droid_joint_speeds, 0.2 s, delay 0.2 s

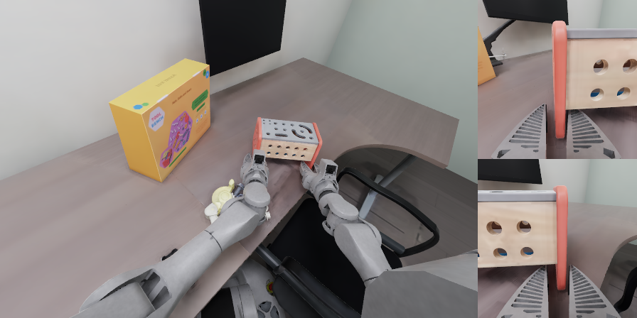R joints -82 -12 13 -117 22 -20 -12, 510 -433 27, 88 -27 -40, -29 -96 0, 38. L joints 41 -7 54 -76 -17 16 39, 577 -213 27, 88 -27 -40, -29 -96 0, 37. Base. Head -12 48. Camera 48 11 625, 65 -19 -74, -18 -98 9

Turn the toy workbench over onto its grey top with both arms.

[-0.08, -0.11, 0.10, 0.04, 0.06, 0.08, 0.23, 0.68, 0.14, -0.06, 0.04, -0.01, 0.08, -0.08, 0.22, 0.68, 0.000, 0.000, 0.00, 0.00, 0.00]
